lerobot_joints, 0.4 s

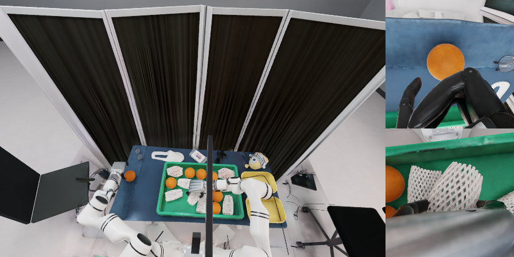R joints 87 -75 -12 -77 -117 45 35, 341 17 116, -36 3 -93, 8 100 0, 60, tips -14 88 129, -23 138 141, -26 81 85, -45 81 83, -54 83 61. L joints -35 -66 -1 -58 70 36 -15, 478 524 105, 16 -32 -93, 98 11 13, 90, tips 16 72 137, 27 149 140, 27 81 83, 47 80 82, 56 81 61. Camera -63 30 1229, 67 3 -75, 7 -100 2
{"right_j1.pos": 86.9, "right_j2.pos": -74.9, "right_j3.pos": -11.8, "right_j4.pos": -76.9, "right_j5.pos": -117.1, "right_j6.pos": 44.6, "right_j7.pos": 35.1, "right_grip.pos": 61, "right_thumb_x.pos": -13.9, "right_thumb_y.pos": 87.6, "right_thumb_z.pos": 129.3, "right_index_x.pos": -23.2, "right_index_y.pos": 137.7, "right_index_z.pos": 140.5, "right_middle_x.pos": -25.8, "right_middle_y.pos": 80.5, "right_middle_z.pos": 84.9, "right_ring_x.pos": -44.6, "right_ring_y.pos": 81.4, "right_ring_z.pos": 83.5, "right_little_x.pos": -54.4, "right_little_y.pos": 83.4, "right_little_z.pos": 60.5, "left_j1.pos": -35.0, "left_j2.pos": -65.9, "left_j3.pos": -0.6, "left_j4.pos": -57.9, "left_j5.pos": 69.8, "left_j6.pos": 36.5, "left_j7.pos": -14.7, "left_grip.pos": 94, "left_thumb_x.pos": 15.9, "left_thumb_y.pos": 72.3, "left_thumb_z.pos": 137.1, "left_index_x.pos": 27.0, "left_index_y.pos": 149.3, "left_index_z.pos": 139.7, "left_middle_x.pos": 27.5, "left_middle_y.pos": 81.4, "left_middle_z.pos": 82.5, "left_ring_x.pos": 47.0, "left_ring_y.pos": 80.2, "left_ring_z.pos": 82.5, "left_little_x.pos": 56.4, "left_little_y.pos": 81.4, "left_little_z.pos": 61.0}

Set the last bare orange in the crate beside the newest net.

{"right_j1.pos": 87.6, "right_j2.pos": -99.0, "right_j3.pos": -18.3, "right_j4.pos": -40.4, "right_j5.pos": -127.6, "right_j6.pos": 63.3, "right_j7.pos": 46.7, "right_grip.pos": 17, "right_thumb_x.pos": -14.1, "right_thumb_y.pos": 86.9, "right_thumb_z.pos": 129.9, "right_index_x.pos": -23.2, "right_index_y.pos": 137.5, "right_index_z.pos": 140.5, "right_middle_x.pos": -25.8, "right_middle_y.pos": 80.5, "right_middle_z.pos": 84.9, "right_ring_x.pos": -44.6, "right_ring_y.pos": 81.4, "right_ring_z.pos": 83.4, "right_little_x.pos": -54.4, "right_little_y.pos": 83.4, "right_little_z.pos": 60.5, "left_j1.pos": -33.5, "left_j2.pos": -78.4, "left_j3.pos": 0.7, "left_j4.pos": -43.2, "left_j5.pos": 73.7, "left_j6.pos": 38.1, "left_j7.pos": -19.5, "left_grip.pos": 99, "left_thumb_x.pos": 15.9, "left_thumb_y.pos": 72.6, "left_thumb_z.pos": 136.9, "left_index_x.pos": 27.1, "left_index_y.pos": 149.0, "left_index_z.pos": 139.7, "left_middle_x.pos": 27.5, "left_middle_y.pos": 81.4, "left_middle_z.pos": 82.5, "left_ring_x.pos": 47.0, "left_ring_y.pos": 80.2, "left_ring_z.pos": 82.5, "left_little_x.pos": 56.4, "left_little_y.pos": 81.4, "left_little_z.pos": 61.0}
